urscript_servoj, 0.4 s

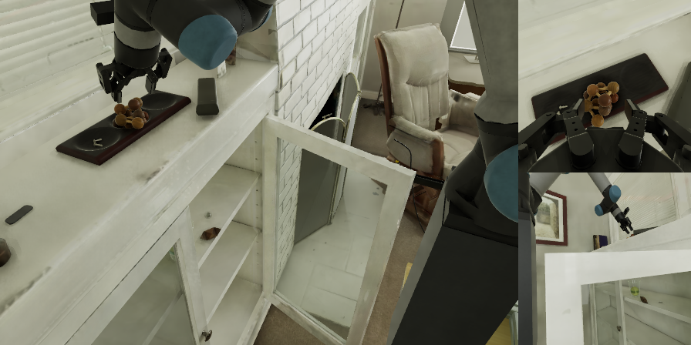R joints -184 -60 110 -170 -101 18, 676 43 803, 48 -22 -85, -41 -91 0, 59. Camera 153 547 1101, 35 -73 -59, -90 -43 0
servoj([-3.2090, -1.0559, 1.9207, -2.9611, -1.7589, 0.3057])
rq_move(77)

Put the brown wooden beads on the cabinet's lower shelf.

servoj([-3.2190, -0.9850, 1.8861, -2.9977, -1.7569, 0.3020])
rq_move(196)
